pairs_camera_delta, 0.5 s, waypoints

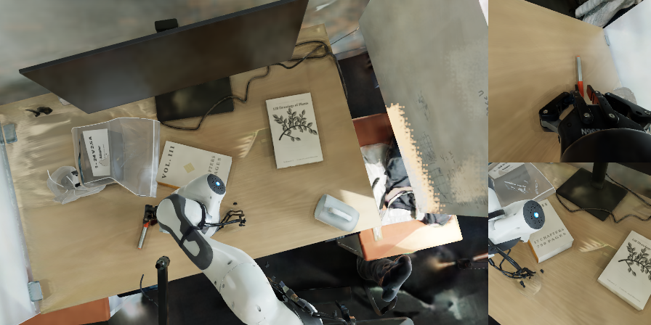R -314 195 1375, -69 40 61, -72 -30 -63, 26. Camera 1408, -1 -9 -100

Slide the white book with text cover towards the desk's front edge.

position x=+22 y=-20 z=-28 rotation rx=+1.1 ry=+0.2 rz=-0.4 grip=-1
